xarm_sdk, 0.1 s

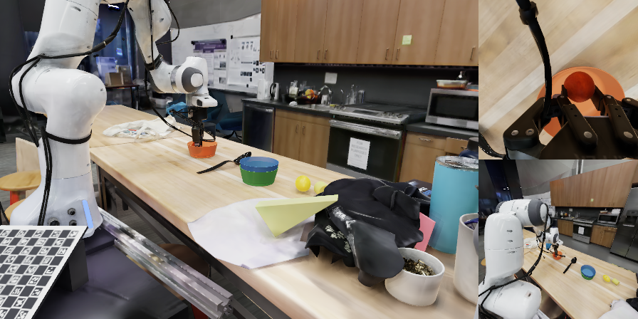R 548 142 31, 0 0 -100, 77 63 0, 40. Camera -303 -841 344, 72 64 -27, 67 -74 1
arm.set_servo_cartesian([548.0, 142.0, 30.8, 179.8, 0.0, 129.2])
arm.set_gripper_position(389)

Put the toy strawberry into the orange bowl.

arm.set_servo_cartesian([548.1, 142.0, 32.0, 180.2, 0.0, 129.2])
arm.set_gripper_position(499)
